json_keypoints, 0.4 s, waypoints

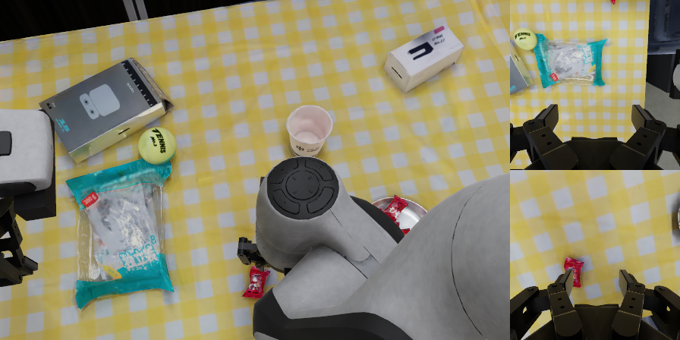R 303 -39 75, 1 0 -100, -25 -97 -1, 56. L 332 252 321, 2 -2 -100, -100 -1 -2, 85. Camera 114 35 880, 40 -6 -91, -16 -99 0
{"right": {"points": [301.6, -39.3, 195.3, 312.9, -2.6, 75.5, 293.7, -75.6, 75.1]}, "left": {"points": [329.8, 254.5, 441.2, 279.1, 252.0, 320.4, 384.1, 252.7, 322.0]}}

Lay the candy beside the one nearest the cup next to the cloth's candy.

{"right": {"points": [306.1, -235.9, 208.6, 298.7, -198.6, 88.5, 313.6, -273.5, 88.6]}}
